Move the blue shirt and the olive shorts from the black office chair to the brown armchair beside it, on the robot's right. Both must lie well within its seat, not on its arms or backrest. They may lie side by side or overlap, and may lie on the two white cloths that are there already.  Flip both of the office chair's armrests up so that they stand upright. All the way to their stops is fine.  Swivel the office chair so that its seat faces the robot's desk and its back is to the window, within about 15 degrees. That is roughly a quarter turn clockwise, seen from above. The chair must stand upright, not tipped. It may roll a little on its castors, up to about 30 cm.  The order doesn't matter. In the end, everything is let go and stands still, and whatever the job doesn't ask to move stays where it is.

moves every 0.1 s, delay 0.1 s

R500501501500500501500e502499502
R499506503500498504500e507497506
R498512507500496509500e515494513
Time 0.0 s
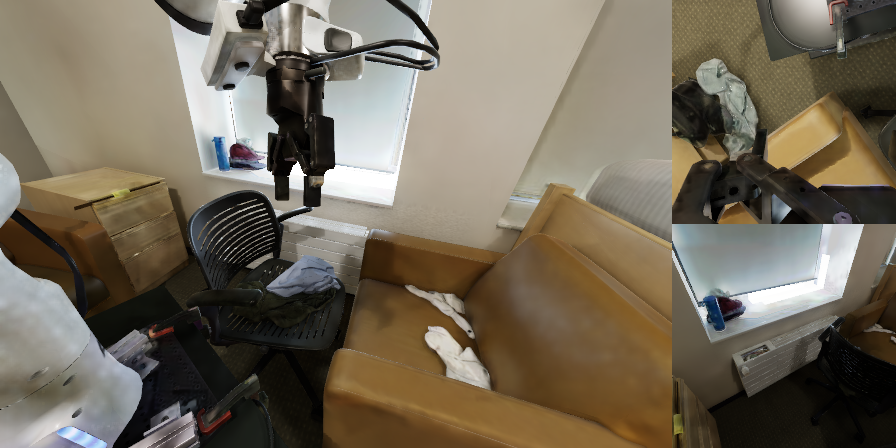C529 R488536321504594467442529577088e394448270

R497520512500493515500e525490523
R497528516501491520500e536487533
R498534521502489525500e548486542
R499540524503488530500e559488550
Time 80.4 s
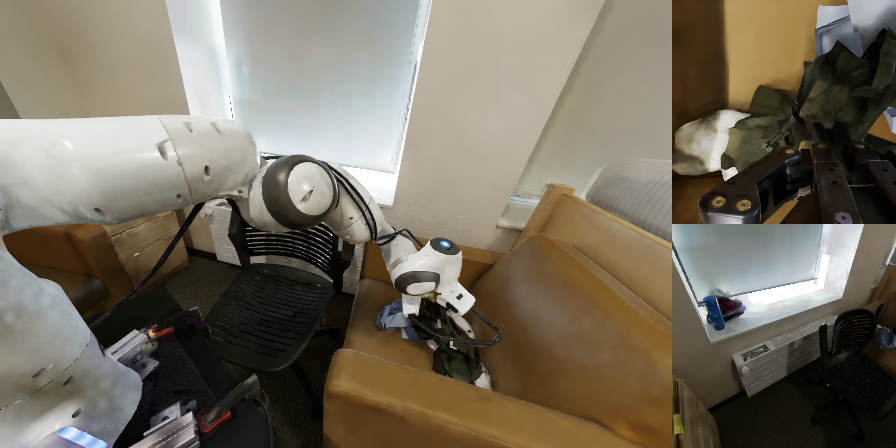C529 R594658369524597510516486598009e480538334

R506524485502505500491
R505524484502504500491
R504523483501504500491
R503521482501504501491
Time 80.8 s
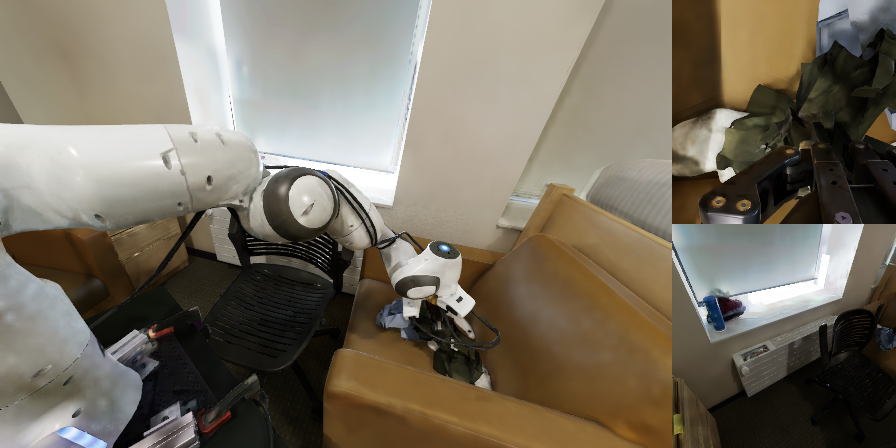C529 R595660370525596511516485598009e480542332

R502518483501505501491e507512484
R502517483501505501491e507509485
R502516482501504501491
R501514482501504502491
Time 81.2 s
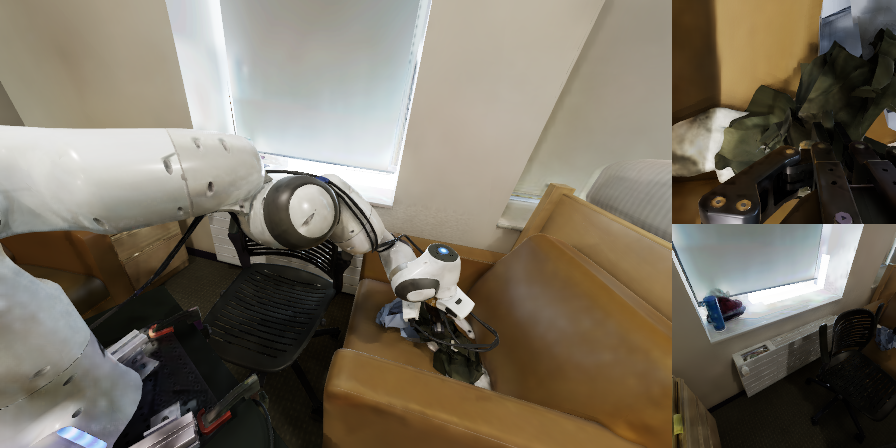C529 R596661370526596512516484597009e481543331

R500513483500504502491
R499512485499503502491
R498511488
R497510491
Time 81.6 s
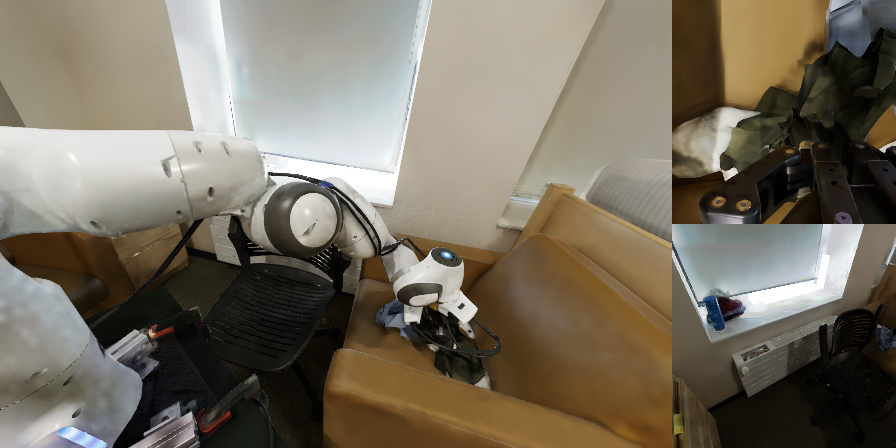C529 R597663367526596512518483597009e482544329

R497508493
R497505496
R498503498
R498501499
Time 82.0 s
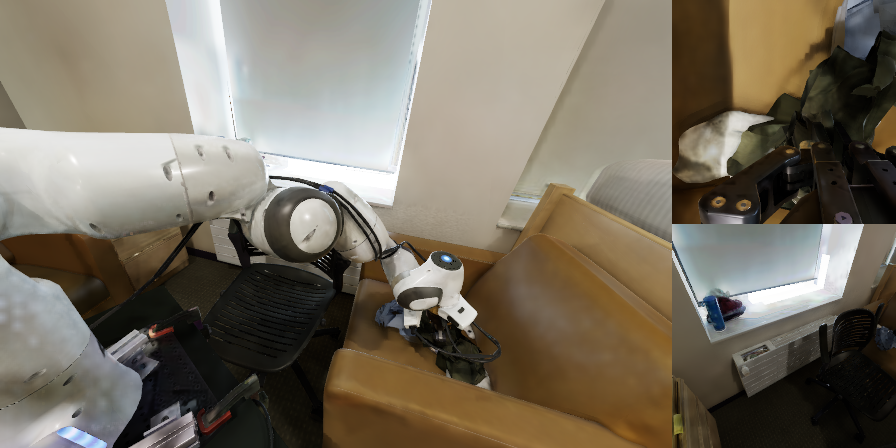C529 R596664366525596511519484597009e482545328

hold
hold
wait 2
R488498503
R478497506
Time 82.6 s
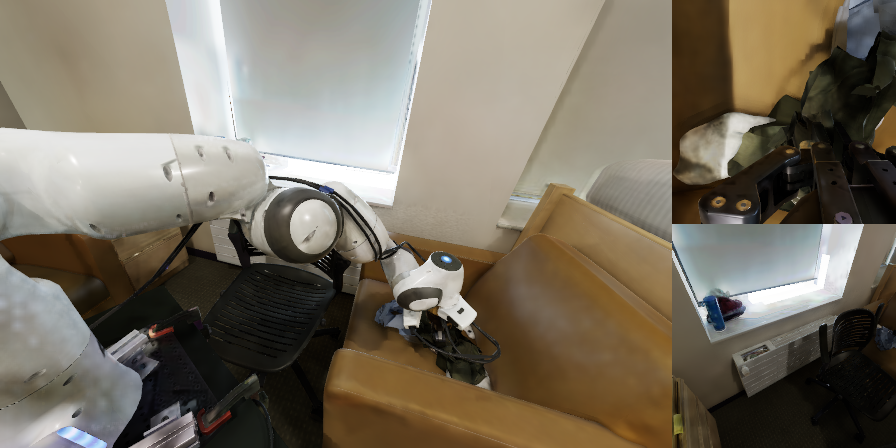C529 R596665366525596511520484597009e482545328

R469497507
R464496508
R464494506
R470492503
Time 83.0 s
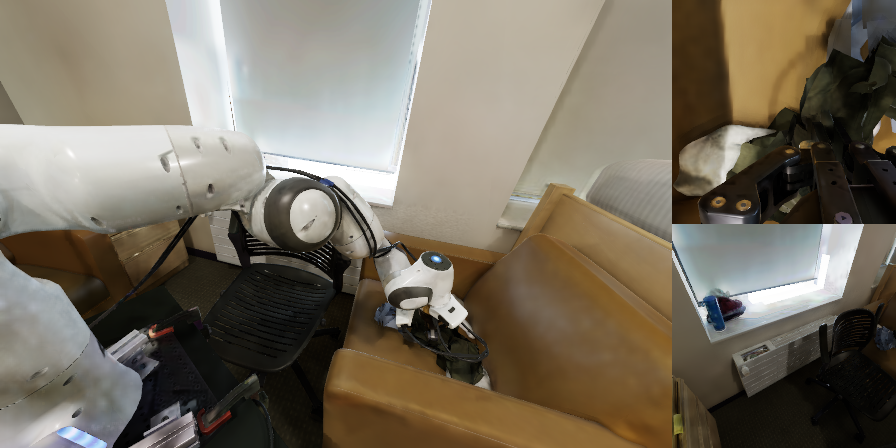C529 R591666368526596511521483596009e481542331

R477494501
R482495500
R485497500
R487498500
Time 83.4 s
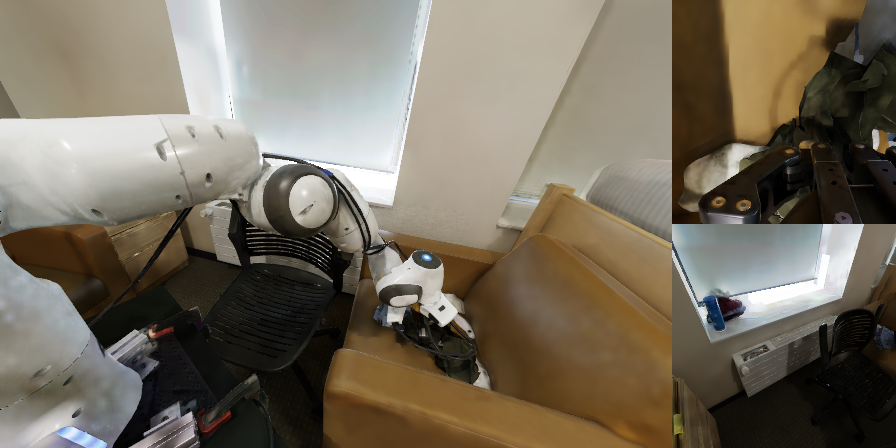C529 R585667369525596510522484596009e480538334

R488499500
R488499500
R489500500
R490498499
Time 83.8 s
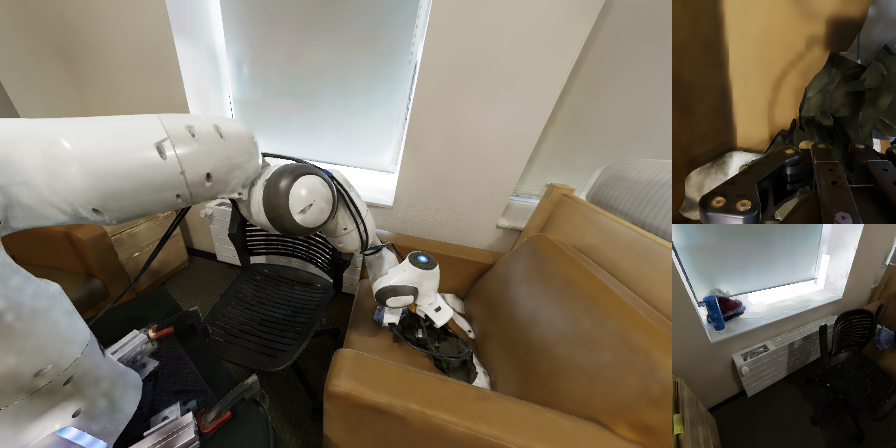C529 R583669369525596510522484596009e479538335

R492497499
R494496499
R494495499
R495495499
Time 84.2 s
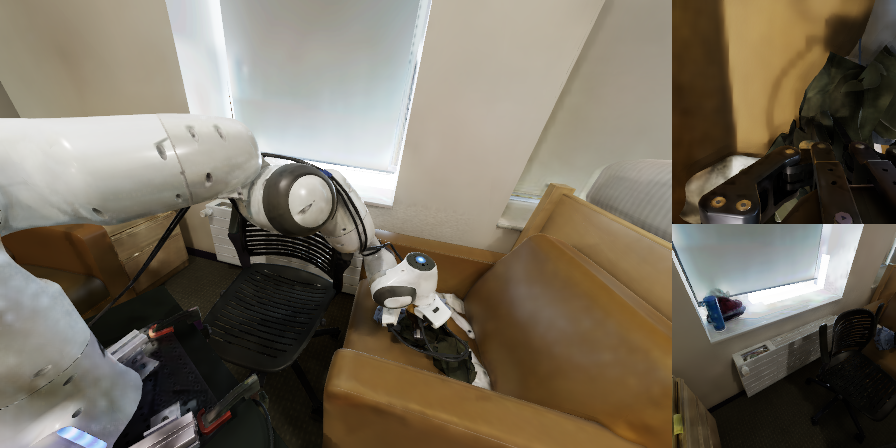C529 R582670370525596510522484596009e479538336

R495495499
R496494499
R497494499
R500494498
